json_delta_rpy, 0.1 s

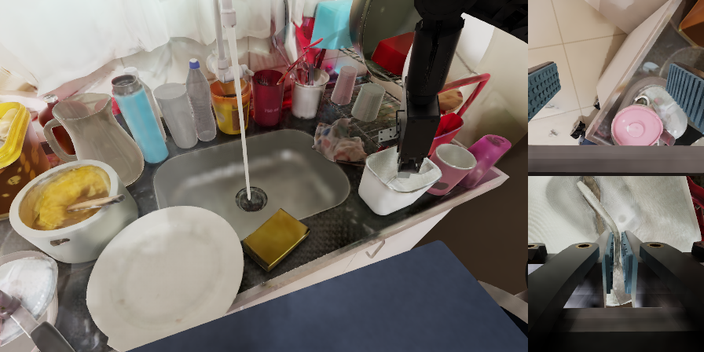R 351 -429 196, 4 -38 -93, 83 -51 24, 7. L 351 500 303, 30 1 -95, 62 -76 19, 84. Base. Head -19 47. Camera 102 -22 573, 63 -24 -74, -32 -95 3

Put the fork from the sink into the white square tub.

{"right": {"position": {"x": -1.1, "y": -0.2, "z": -3.7}, "rotation": {"roll": 0.1, "pitch": 0.4, "yaw": 0.0}, "grip": 0.24}}
